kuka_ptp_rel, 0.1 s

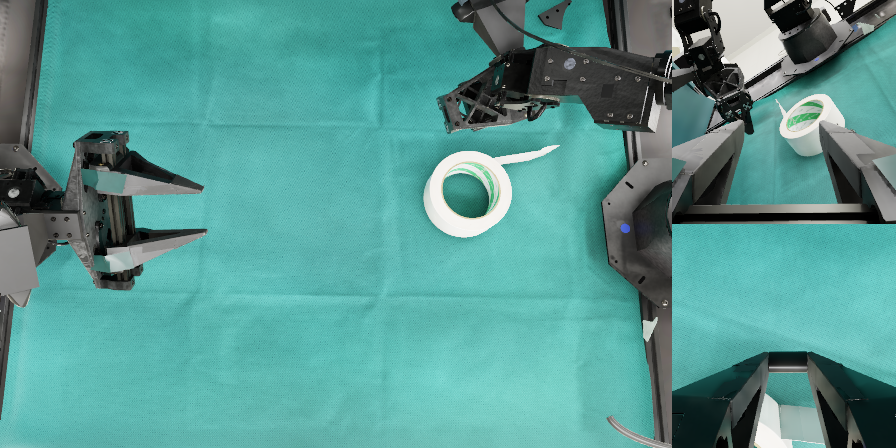R joints -23 -3 40 -19 48 61, 156 -194 86, 27 4 -96, 34 -94 6, 21. L joints -16 -30 73 -23 -45 51, -32 142 243, 0 -100 0, -83 0 -56, 40. Camera -156 11 814, 20 -2 -98, 2 -100 2

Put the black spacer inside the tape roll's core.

R: PTP_REL {A1 0.92, A2 -0.15, A3 -0.28, A4 2.01, A5 1.46, A6 -0.90}
R: GRIP(0.0)
L: GRIP(40.2)
